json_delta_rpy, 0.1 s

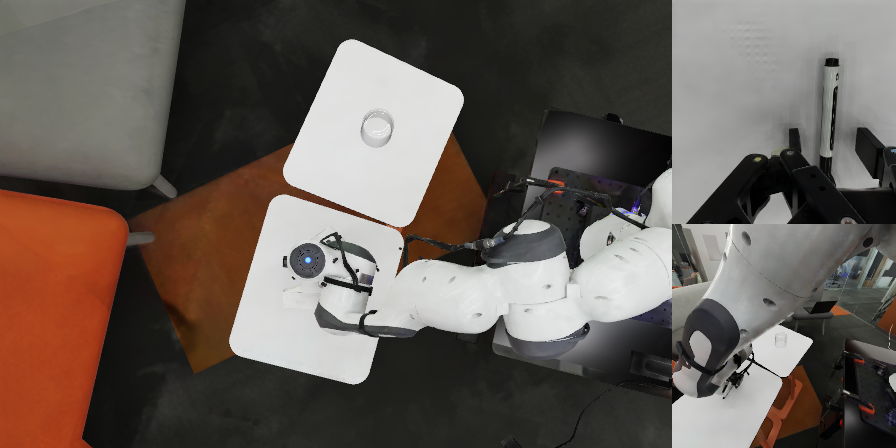R 648 189 14, 0 0 -100, 98 18 0, 49. Camera 584 212 1453, 2 -9 -100, -97 -24 0

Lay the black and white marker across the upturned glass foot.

{"arm": {"grip": 0.50}}
